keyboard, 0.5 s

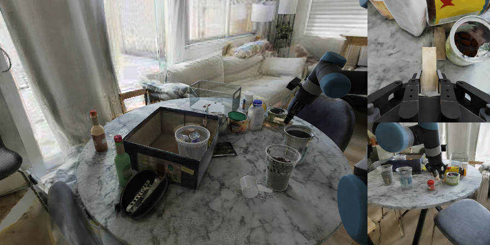R 441 449 878, -29 93 23, 64 1 77, 22. Camera 520, -1 46 89, 100 3 0

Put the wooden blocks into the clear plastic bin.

> a43 r60 w55 q2 x22
